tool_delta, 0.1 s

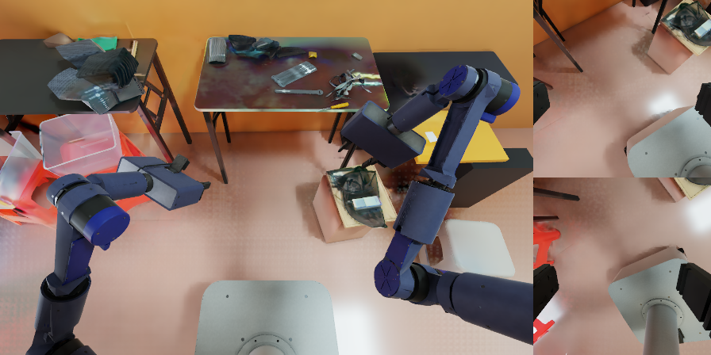R 224 540 371, -25 95 16, 82 30 -48, 67. L -184 540 309, 32 78 53, 85 0 -52, 82. Base. Head 0 60. Camera 751, 0 87 50, 100 0 0

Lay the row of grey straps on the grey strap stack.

R500500500500500500499 L500500500500500500500 B510503495
